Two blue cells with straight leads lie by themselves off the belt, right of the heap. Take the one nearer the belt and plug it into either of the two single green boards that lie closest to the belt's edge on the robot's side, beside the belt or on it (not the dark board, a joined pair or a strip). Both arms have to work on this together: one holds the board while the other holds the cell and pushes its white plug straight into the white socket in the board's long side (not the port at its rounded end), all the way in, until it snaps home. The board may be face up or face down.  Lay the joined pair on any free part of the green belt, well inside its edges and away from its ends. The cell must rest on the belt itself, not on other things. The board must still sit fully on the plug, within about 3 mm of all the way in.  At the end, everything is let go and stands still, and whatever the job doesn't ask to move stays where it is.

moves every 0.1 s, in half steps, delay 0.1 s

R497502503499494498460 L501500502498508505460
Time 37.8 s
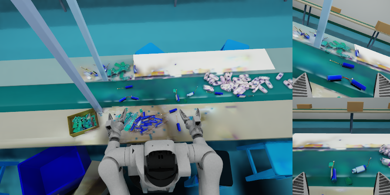C562 R575779372496538593600499504119e561737209 L442779366493535594593469518119e467739204

R497506508499488498460 L501500502496516510460
R492508512499482498460 L507496506493526516460e409520504
R489510515497478497475 L510496509490530519477e384524512
R490510517497476497484 L514496514490534523485
R488508520499476496500 L513494516490534523500
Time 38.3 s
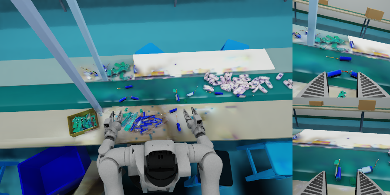C562 R574781374485540591598497518051e568744213 L442780366505541591598482503052e452742206

R488508518499476496500e567542533 L514494518491534521500
R488508518499476496500e571536536 L514492518491536521500
R490512517499476496500 L512496519489534522500e379508563
R490512517499476496500 L510498520489534522500e375490569
R491510516497476497500 L508500520490534523500
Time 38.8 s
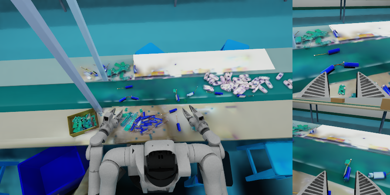C562 R571784378468542585592495538049e583754222 L444780369522552582597499475051e425747219

R491510516497476497500 L506498521490534523500
R491510516498476494500 L506498521490534523500
R491510516498476494500 L506498521490534523500e398428579
R491508516499476496500 L506498521490534523500e407412580
R491508516499476496500 L507498523490534523500
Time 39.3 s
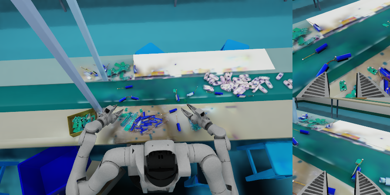C562 R569787380454546576584493555049e596759232 L445780373532564570586511450051e401739236

R491506516500476496500 L507498523490534523500
R492506518500476496500 L505498524490534523500
R493508516499476496500 L505498524490532523500
R491508514499474496500 L505498524490532523500
R489510515499474496500 L504498526491534525500e485406588
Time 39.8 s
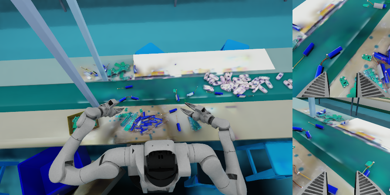C562 R567791384440549563569492572049e610760246 L447781378537578551563520424051e387716259

R489510515499476496500 L504498526491534525500
R491508514499476496500 L503496525492534523500
R493508514499476496500 L503496525492534523500
R493508514499476496500 L503498523490532523500
R493508514499476496500 L500470543495536526500e500510601
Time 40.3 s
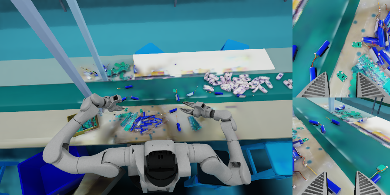C562 R564795386429553547552493585049e619759261 L448785380534589531536518408051e386699279

R493508516500476496500e542470563 L498456555497542529500e500524618
R493508516500476496500e542464563 L503452557496550532500e505506636
R497512514500476494500 L510448558493556537500e513458650
R497508514500476496500 L511446560493562542500e523410661
R498504516500476496500e526466569 L504444559491566547500e536372666
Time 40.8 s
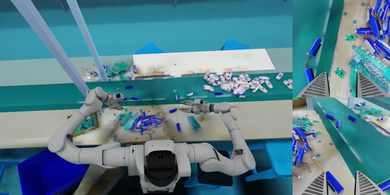C562 R562800387423556530532494595049e626753276 L449788382531593520519514403051e386702292

R496504517500476496500e526460571 L494442556490572551500e554332668
R503504518501478493500 L483452550489576558500e569318668
R502500521502478495500 L467464546488580563500e588308665
R499502520501476497500 L448484542490576566500e595318652
R498502522503478497500e493490574 L429502539493572568500e600334637
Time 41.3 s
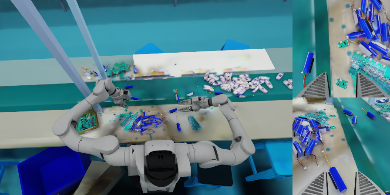C562 R560804387420559511511496599049e629749292 L458789386527596506492508401051e390695312

R496500523503478497500e498474572 L417520540498556559500e589364604
R503496523503478497500 L419534539501536547500e573400574
R500492528505478496500 L440542539505520528500e552442548
R501490530505478496500 L484536536508508510500
R504478533507488497500 L503528512
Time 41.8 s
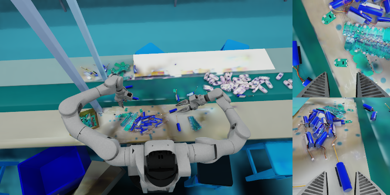C562 R557811385422562491490501599049e627744309 L449800390500600499464499407051e403679329

R507474538508488499500 L500536500
R499498513502486499500 L499540503
R500486528506486498500 L497542499e515500516
R497474531508492499500 L499526498e515488511
R495478526507494501500 L505510507
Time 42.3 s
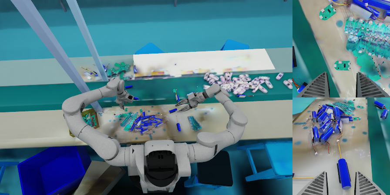C562 R558812387425563483479500598049e626736321 L449809390500600499464499407051e405681333

R495496509503492501500 L503514507
R496496512502492499500 L502520499
R496488517503494501500 L501518497
R495488515504494500500 L499514498
R496490512 L500512500e509490507
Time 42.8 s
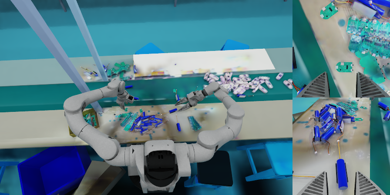C562 R558812388425563479474501596049e625732327 L449812391500600500464500407051e406681334

R497498503500496500500 L500512500e512488508
R499506498499494498500 L505504507
R494494513504492499500 L503506503
R495494509 L502506499
R496490510 L501506497
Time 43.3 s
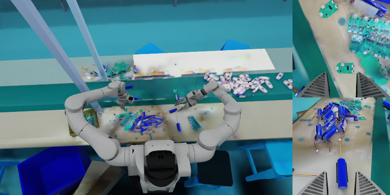C562 R557813388427564476469500595049e622729331 L449815391500600500464500407051e408680335

R498494505
hold
hold
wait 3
R483510490500498500487 L501508497499500498494
R467518483500496500487 L503516497499502498494
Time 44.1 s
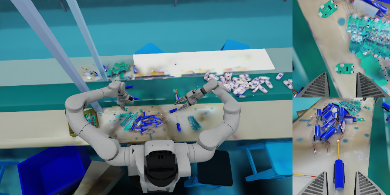C562 R556812389427564476468499595046e622728332 L449815391500600500464500407050e408681336

R474518484497496499494e497490508 L502514495
R480518487e496490510 L500514496
R475508501503498501500 L500514496
R476510494 L502514495
R487510490 L501510497
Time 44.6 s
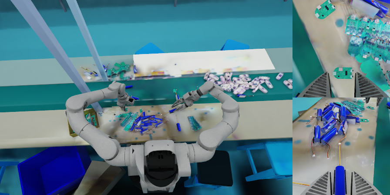C562 R550816386427564475467500594035e621727333 L450819390501600499463500407045e408682336

R494514490 L499510498501502502500
R497518493 L499512498
R500516494 L500508500
R500516494e497494508 L498506501
R500516494e495492509 L498506501
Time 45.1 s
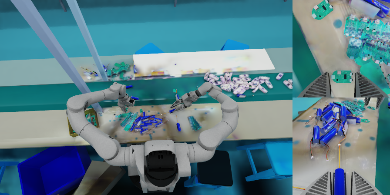C562 R548818385428564474466500594035e621728334 L450821389501600499463499407045e409683337

R492502507 L497506503
R491504506 L497506503
R496506501 L497506503
R500506500 L497506503
R501504497 L497504503
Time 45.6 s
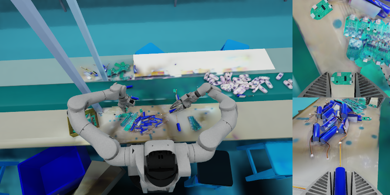C562 R548819385428564474466500594035e620727335 L451823389501600499463499407045e409684337

R499504496 L497502503
R499504496 L497502503
R499504496 L497502503
R499502496 L497502503
L497502503
L497502503
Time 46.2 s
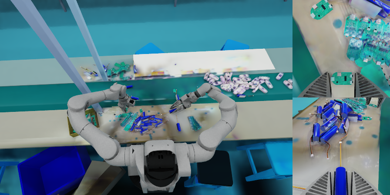C562 R547820385428564474466500594035e620727335 L451823389501600499463499407045e409684338

L497502503
L497502503
L497502503
L497502503
L497502503
L497502503
R500502500502498499495 L497502503503502501495
R500500500502498499495 L497502503503502501495
R500498500500500500492 L496502501500500500492
R501498502500500500492 L496502500500500500492
R501498502500500500492 L496502500500500500492
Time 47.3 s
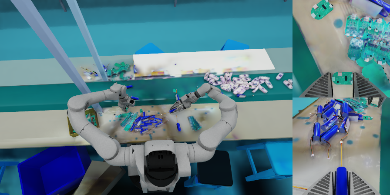C562 R547820384428564474466500594028e620727335 L451823389501600500462500408039e409684338

R501498502500500500492 L496502500500500500492
R499498503500500500492 L496502500501500502495
R499498503500500500492 L497502499501500502495
R499498503500500500495 L496502500501500502506
R498500501500500500495 L496502500
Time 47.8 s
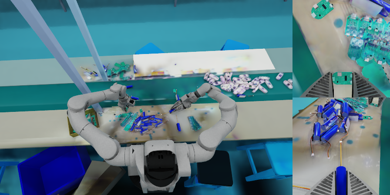C562 R548820384428564474466500594018e620727335 L451823389501600500462500407036e409684337

R499492503500500500506 L500482500
R501484502 L503464501
R502476506500502500500 L525450514500496500500
R504472511500504500500 L546446523500492500500
R503474514502504499500 L548452522503494501500
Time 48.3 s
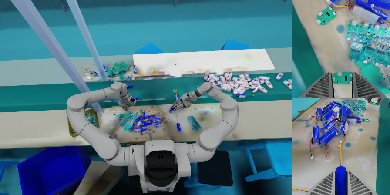C562 R548817386428564474466500594018e621725335 L454816390501600499464499407036e411681338

R503478518501508497500 L553466524503492501500
R505482524500512496500 L562476525500490500500
R508484525500512496500 L561484523498490501500
R509488527501510497500 L563494522499490503500
R507492529501510497500e502478506 L567498523501488502500
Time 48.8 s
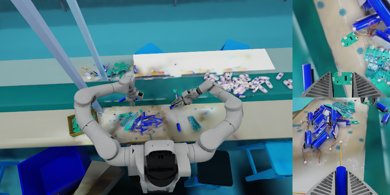C562 R548812391427566480474500597018e624720333 L469809396501600500471500404036e420679344

R506492530500512496500e502478506 L567500523500488500500
R500484539503510497500 L565502523500490500500
R501490536503510497500 L568506525501490502500
R503494533501512497500 L567506523501490502500
R500494532501512497500 L568508520498488501500
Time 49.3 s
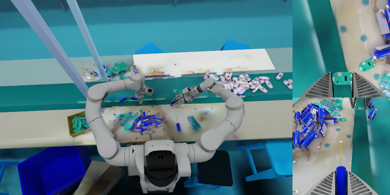C562 R550810398428568488483501599018e624717334 L485809402500600500481500402036e435682351

R498496533501512497500 L569510522498488501500
R500496532501512497500 L568512520500490500500
R494498535501512497500 L568512520500490500500
R492500533501512497500 L563512518500490500500
R491502527501510497500 L550510512498492501500
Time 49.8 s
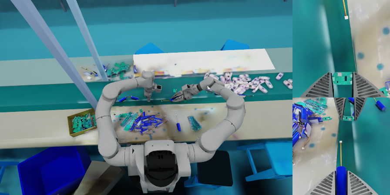C562 R550810406429570495493500600018e624715334 L500811408500600500490500401036e450687355

R485502521500510496500 L540508508498494501500
R476502516499510496500 L536506509500494500500
R475498514499510498500 L532506509
R484500509500506500500 L521504504
R486500503 L512500502e520494496
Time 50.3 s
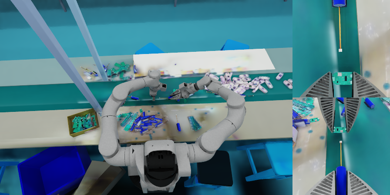C562 R545810412430572502503500600018e624713335 L510813411500600500496500400036e463691356

R486502501502502499500 Le512490497
R483502500 L500494506
R487500501 L500496504
R494502500
R491502499
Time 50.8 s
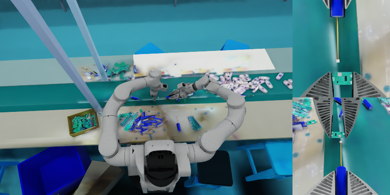C562 R543810412430572503504500600018e624712335 L511814411500600500495500400036e465690355

R489502500
R487500501
R492500501
R494498500
hold
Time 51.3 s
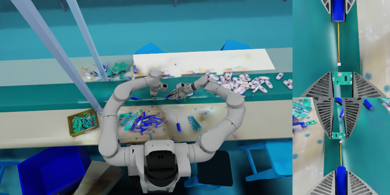C562 R541810412431572503504500600018e624712336 L511813411500600500495500400036e465690355

hold
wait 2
R498502501500502500490
R497504499
R495504498
R493506499
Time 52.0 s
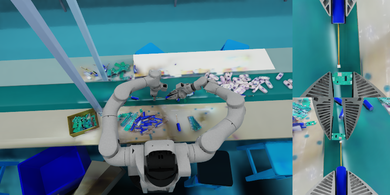C562 R540810412431572504505499600018e624712336 L511813411500600500495500400036e465690355

R491506499
R488504498
R490504496
R490504497
R490502497
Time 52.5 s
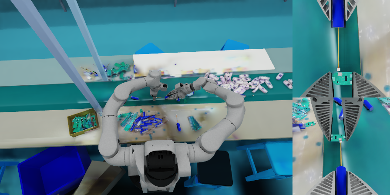C562 R538811413431572504505499600018e623712336 L511813412500600500495500400036e465690355

R488502498
R487502501
R486500501
R487500499
R485498500
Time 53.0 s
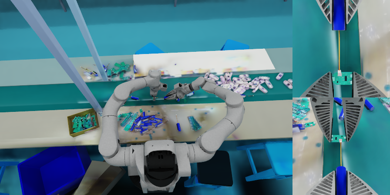C562 R537811412431572504505500600018e623712337 L511813412500600500496500400036e465690355

R483498500 L504498499
R480496499 L506498498
R483496500 L506498498
R485494500 L507498497
R489494500 L506500498
